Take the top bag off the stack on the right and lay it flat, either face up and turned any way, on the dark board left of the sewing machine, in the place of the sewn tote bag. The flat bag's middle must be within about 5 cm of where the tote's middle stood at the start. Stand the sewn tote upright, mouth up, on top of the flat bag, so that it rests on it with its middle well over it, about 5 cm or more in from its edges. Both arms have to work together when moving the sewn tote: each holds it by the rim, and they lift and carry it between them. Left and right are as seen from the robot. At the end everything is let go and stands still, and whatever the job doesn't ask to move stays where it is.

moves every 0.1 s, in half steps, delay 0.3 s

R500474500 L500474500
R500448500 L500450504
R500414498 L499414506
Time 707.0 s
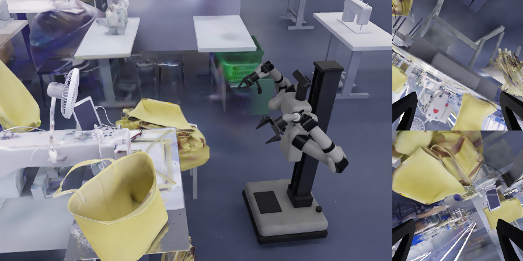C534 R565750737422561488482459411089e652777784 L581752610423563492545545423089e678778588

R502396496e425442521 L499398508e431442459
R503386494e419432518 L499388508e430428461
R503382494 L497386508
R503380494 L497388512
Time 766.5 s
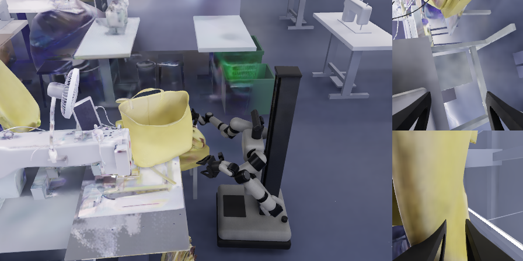C534 R468839805410466473533406509020e561850761 L502800605419543541538591481059e603846576

R508470500 L526468503
R510456502 L534454503
R512452500 L534454501
R514446499 L528452503494500500500
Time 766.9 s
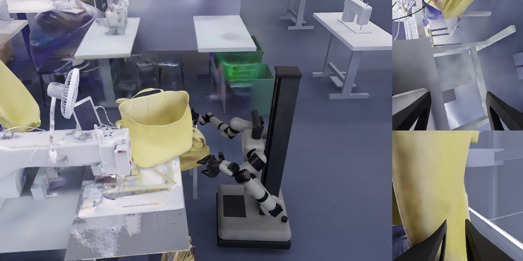C534 R469837805409468473531405507020e561850761 L504798606419542541538591481059e603845575

R514432497498498506490e522510505 L524452501490500500500
R514428495498498506490e528508511 L518452501486502501500
R512434500 L514452501482502501500
R514424499502502502490 L512444502476502501500
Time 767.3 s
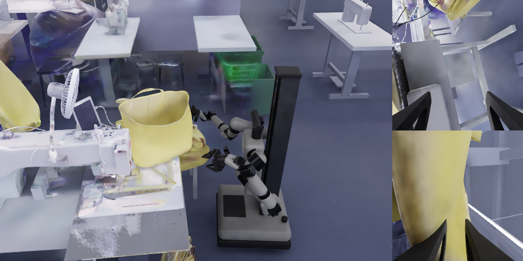C534 R470828804409468472530405509020e562852760 L510788607419543540538590479059e599842573

R514406495 L510438502472504501500
R516390493502500504490 L508428502466504501500
R516388493502500502490 L506426502462504501500
R516390491502500500490 L502426502458506502500
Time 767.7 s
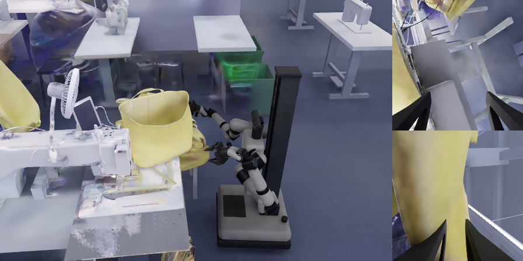C534 R471816803408472473527404508020e565853761 L513777607420549536537586466059e592832569

R516390489502498500490 L498430500458506502500
R513386485 L492434504464504509500
R510418492 L486468503478504499500
R510448494 L492484498488500488500
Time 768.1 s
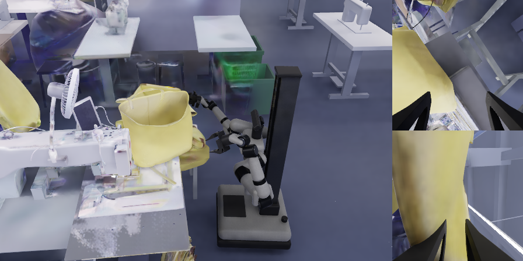C534 R472798802407475472524403507020e567849764 L515761607419553524532576443059e585817566

R512430494500500502490 L498460494484500501500
R510438498 L500460492486500501500
R510448496 L504470494490498492500
R512422488500498504490 L500456496484500503500
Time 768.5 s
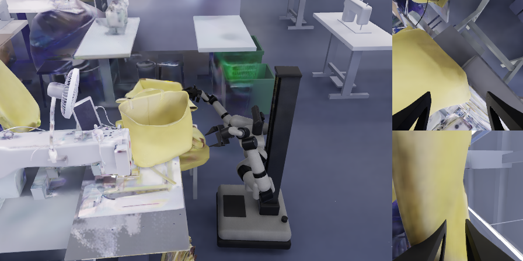C534 R472789800407477472522403506020e568840764 L513757608420556519531567433059e585807566

R510434492 L502458492486500501500
R510448494498500506490 L504470494492496492500
R510422492498500506490 L502454496486500503500
R510432492 L502458494486500501500
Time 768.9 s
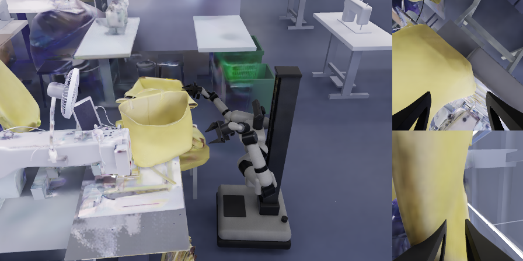C534 R473780799406479472520402505020e570833763 L513750608419557516529562427059e587798566

R510444494500500506490 L504468492492496494500
R511422486500500504490 L500454494490498500500
R509434486 L504456492488498496500
R511402480500498504490 L500442494486500505500
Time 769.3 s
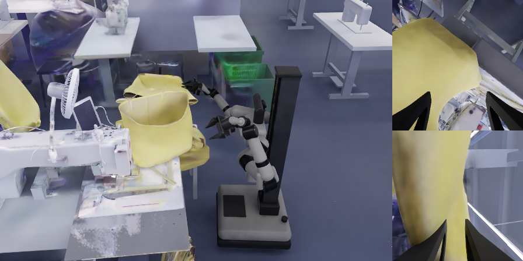C534 R473773798406480472520402505020e571824762 L513746608420559512530557423059e588790566

R510424490 L502456494488500500500
R510448492500498506490 L504472494492498494500
R507430484498500504490 L504456494492498494500
R507396472496500500490 L500430494490500504500
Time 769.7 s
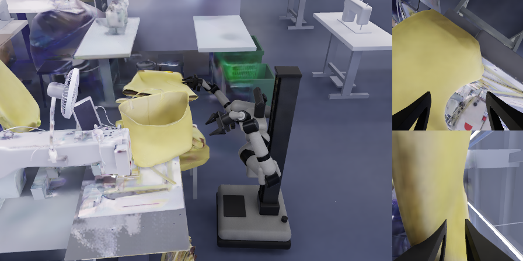C534 R473763794406482472517402504019e572816761 L513738608420559509529551419059e589781566

R509408474 L502440494490498498500
R511396470502498506490 L500438496494498502500
R505432486 L504454496494496496500
R507414472500498500490 L502444494496498500500
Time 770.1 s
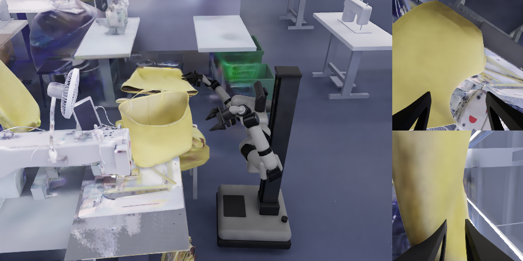C534 R474752790406484472516401504019e573808760 L513731607420559507529548417059e590772567

R507432482 L504456494494498496500
R509410468500498502490 L502444494
R509388460500498502490 L502430496
R508372446502498500490 L502416504502498500500
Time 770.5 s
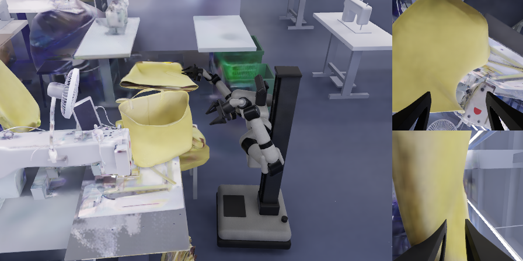C534 R473742786405487472512401503019e574799759 L513723608420560505529546416059e590762567

R508366442502498500490 L502412512506498500500
R508372436 L501414526512498502500
R508376432500498500490 L499416538518500503500
R509386424502498500490e485452529 L498426554524502507500
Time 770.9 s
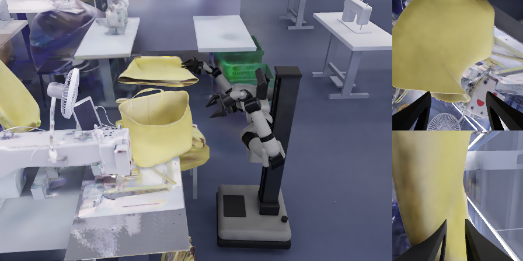C534 R474725777404491472508400503019e574790759 L513711608420559506529548417059e589752567

R511396420504498500490e483452531 L498436566528504511500
R509416424 L498448568530504511500
R508430432502496500490 L498458566528504509500
R506452452 L500472548520502507500
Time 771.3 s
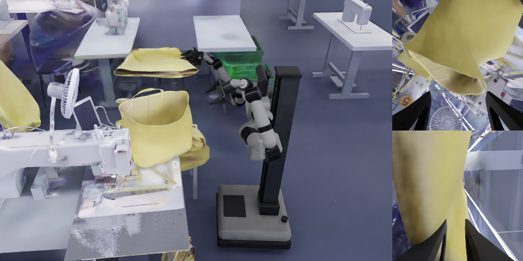C534 R474705764404495472505400503019e571782762 L512696618417554517527564428059e584743566

R508452452502498502490 L500474552520502509500
R506450444502498502490 L498470562528504511500
R506460454 L502478548518504507500
R508458454502498502490e497462518 L500478546518502507500
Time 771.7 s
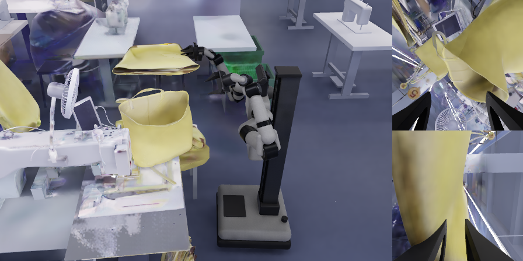C534 R474696754404497472503400503019e568776765 L511690629415545527522578442059e582740566

R506458450e497454522 L498470560528502509500
R506462456 L502484550518504507500
R510458450504498504490 L502482548518504507500
R506456450 L498472558528502509500
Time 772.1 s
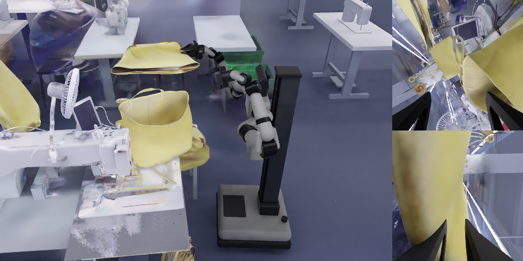C534 R474691745404500472499400503019e566771768 L510685640413534536517589458059e580736566

R509460460 L502480548518502507500
R510460454504498504490 L502484550516502507500
R505462460 L500474550524502509500
R507464462502498502490e503444518 L502482550516504507500e494446504
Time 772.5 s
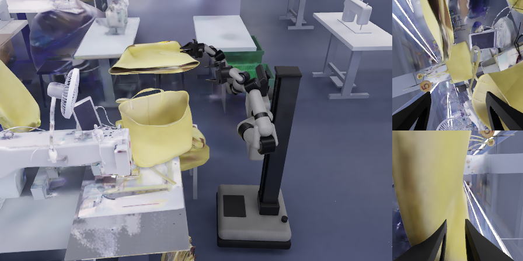C534 R475686735404500470500400500019e564764771 L510682650413524542512595471059e578731567

R511464464e507444518 L502486542514502505500e500448504
R507466470502500504490 L509472532516500509500
R505468474 L511470530512502512500
R507472476 L499490526510502504500
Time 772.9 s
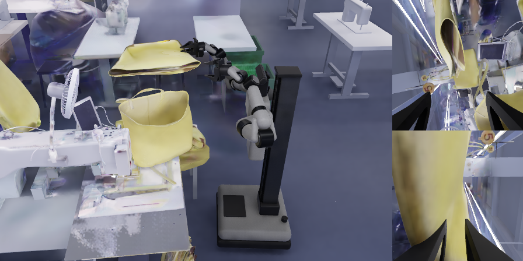C534 R475682729405503470497400500019e564756774 L508681658412515546509599486059e576723568

R505476480500500504490 L501490520508502502500
R506478488 L502492512
R508478488 L502492510504500502500
R506480488 L500490512508500504500
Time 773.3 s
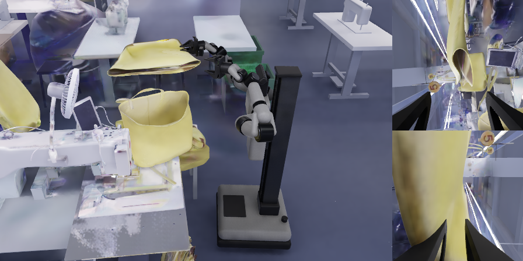C534 R475679725404503471496400500019e566748776 L509676663412506548504600494059e575717570

R505478486 L501490516508502504500
R505474486500500504490 L501492516506502502500e504472506
R506478488 L500492512e506474504
R506482492 L506490506
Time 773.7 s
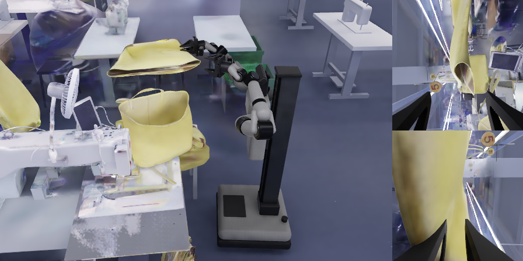C534 R475678723404503471496400500019e567743777 L509675665412502548502600498059e574715571

R506486496 L508488500
R506486498 L504492500
R504486498 L504494500
R504486498 L504494500
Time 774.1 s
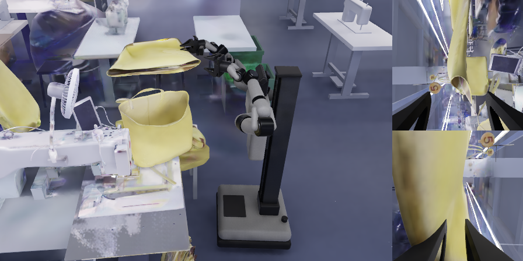C534 R475677722404504471496400500019e568741777 L509676667412503548502600499059e575712572

R504488498 L502494500
R504492498 L502494500
R502494500 L502496500
R502494500
R500496500
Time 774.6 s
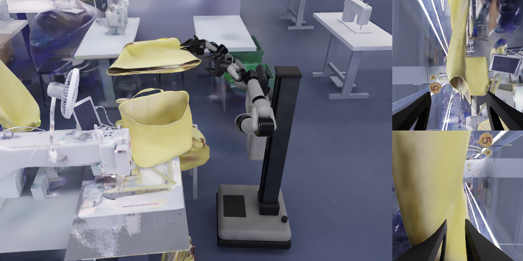C534 R476676722404503471497400500019e568740777 L509675667412502548502600499059e575712572

R500496500
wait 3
L480498509
L463498519502500500500
L445504526
L445510528
L463506517
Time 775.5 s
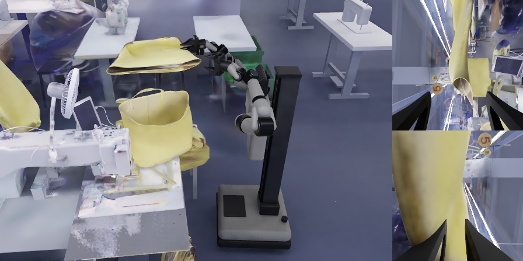C534 R476676722404502471498400500019e568740777 L507673668413499549500600501059e574710573

L471506515
L468502513
L467506515
L472506513
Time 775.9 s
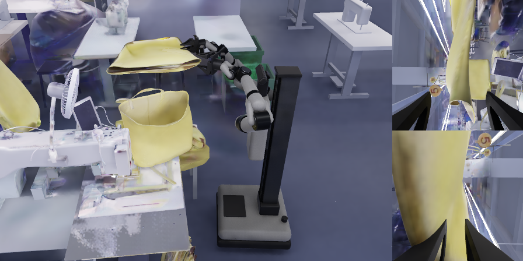C534 R476676722404502471498400500019e568740777 L500674673413500549501600501059e570705576

L480504509
L482504505
L480504505
L478504507
